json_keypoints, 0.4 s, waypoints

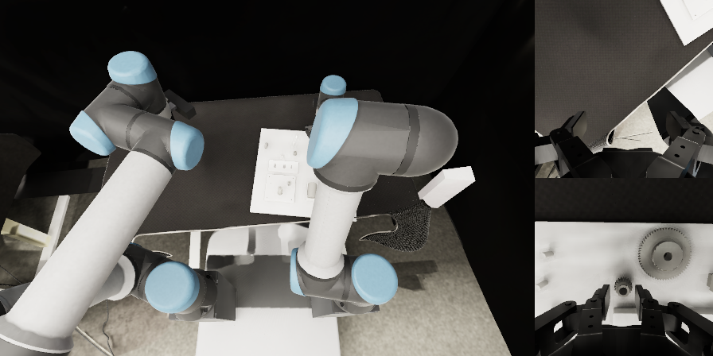R 544 -210 50, 0 0 -100, -13 -99 0, 28. L 331 257 312, -2 3 -100, -67 -74 -1, 85. Camera -96 3 949, 47 0 -88, -4 -100 -2
{"right": {"points": [543.8, -209.7, 169.8, 547.0, -185.8, 49.8, 540.5, -233.4, 49.8]}, "left": {"points": [333.1, 253.8, 431.8, 295.5, 218.4, 311.4, 365.8, 296.3, 312.3]}}

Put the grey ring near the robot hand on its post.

{"right": {"points": [543.6, -209.9, 159.6, 546.6, -185.9, 39.6, 540.1, -233.7, 39.6]}, "left": {"points": [333.1, 253.8, 431.7, 295.5, 218.4, 311.4, 365.8, 296.3, 312.3]}}
